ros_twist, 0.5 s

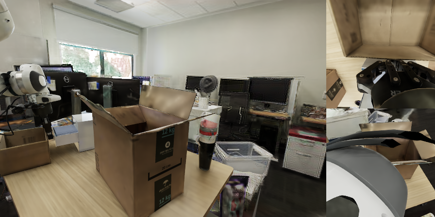R 420 284 86, 9 -13 -99, 28 95 -10, 16. Camera 129 -593 406, 81 56 -21, 57 -82 4

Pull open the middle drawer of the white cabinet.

twist: {linear: {x: 0.001, y: 0.000, z: 0.000}, angular: {x: 0.00, y: 0.01, z: 0.01}}
gripper: {position: 0.040}
